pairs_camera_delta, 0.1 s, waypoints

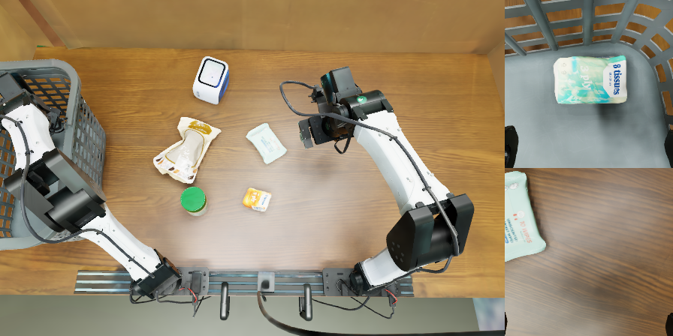R 179 -94 824, -9 6 99, 96 -26 10, 97. L -582 -82 857, -52 20 83, 7 -96 28, 96. Camera 914, 1 -33 -94

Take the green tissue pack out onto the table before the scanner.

R: position x=+0 y=+0 z=+0 rotation rx=-0.1 ry=+0.0 rz=+0.4 grip=+1 | L: position x=+1 y=+5 z=+8 rotation rx=-0.7 ry=+0.2 rz=-0.6 grip=+1
